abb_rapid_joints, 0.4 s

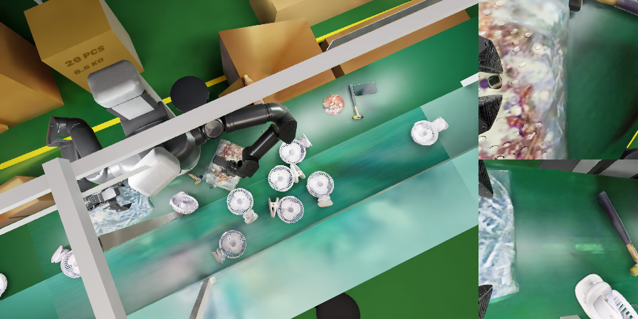R joints 72 -12 -56 -153 12 -10 93, 55 -316 181, 0 35 -94, 100 0 0, 92. L joints 113 100 62 -136 -18 6 -53, 112 201 33, -31 -26 -92, -64 77 0, 23. Camera 278 221 1441, -12 6 -99, 42 91 0
T_ROB_R: MoveAbsJ [71.9,-12.0,-56.0,-153.2,12.3,-10.5,92.7], vmax, fine, tool0;
T_ROB_R: g_MoveTo 92.4;
T_ROB_L: MoveAbsJ [113.0,99.8,61.5,-135.9,-17.7,6.4,-53.0], vmax, fine, tool0;
T_ROB_L: g_MoveTo 23.0;

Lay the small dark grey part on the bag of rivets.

T_ROB_L: MoveAbsJ [110.9,89.7,62.5,-140.6,-20.9,2.2,-57.1], vmax, fine, tool0;
T_ROB_L: g_MoveTo 23.5;
